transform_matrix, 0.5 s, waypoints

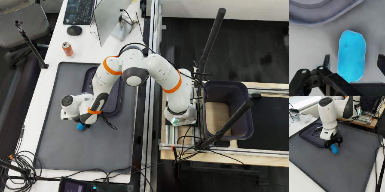R -117 604 27, -1 -2 -100, -53 -85 2, 79. Camera -618 160 1478, 45 3 -89, 7 -100 0
matrix: 0.850 -0.527 -0.010 -0.117 -0.528 -0.849 -0.022 0.604 0.003 0.024 -1.000 0.027; gripper: 0.079

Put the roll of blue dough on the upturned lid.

matrix: 0.855 -0.519 -0.002 -0.118 -0.519 -0.855 -0.002 0.608 -0.001 0.002 -1.000 0.027; gripper: 0.036
